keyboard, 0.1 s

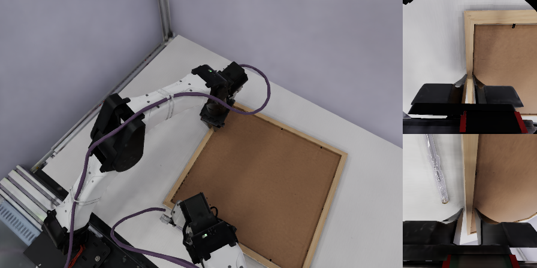R 58 735 67, 6 97 23, 48 -23 85, 31. L 42 729 402, 14 96 23, 87 0 -50, 15. Camera 756, 0 89 45, 100 0 0

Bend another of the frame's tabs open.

R> d2 r4 w1 k3 j2 z10 L> x15
